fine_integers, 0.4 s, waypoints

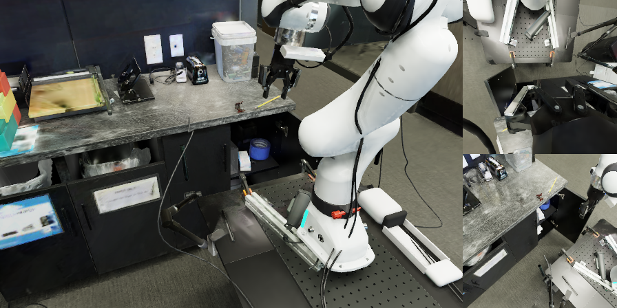R 357 31 611, -8 20 -98, -7 98 20, 66. Camera -589 482 1097, 78 -25 -57, -30 -95 0
35667,3145,61129,1184,-30534,-3123,6588

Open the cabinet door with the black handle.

46666,7142,48233,-1384,-32525,-1887,4031
